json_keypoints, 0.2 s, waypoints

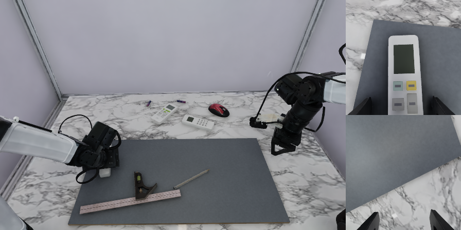R 269 -302 123, 7 15 -99, 87 -50 -1, 59. L 317 274 25, 59 8 -80, 12 -99 -1, 68. Camera -186 36 656, 76 -2 -65, -3 -100 -1
{"right": {"points": [259.8, -320.2, 241.0, 234.7, -282.6, 123.1, 302.8, -321.9, 122.3]}, "left": {"points": [246.6, 264.3, 121.1, 322.7, 230.3, 24.2, 311.9, 317.9, 25.2]}}

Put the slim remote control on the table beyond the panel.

{"right": {"points": [259.8, -320.5, 241.0, 234.9, -282.7, 123.2, 302.7, -321.8, 122.3]}, "left": {"points": [248.9, 262.1, 122.4, 327.3, 226.8, 27.5, 316.4, 315.4, 27.6]}}
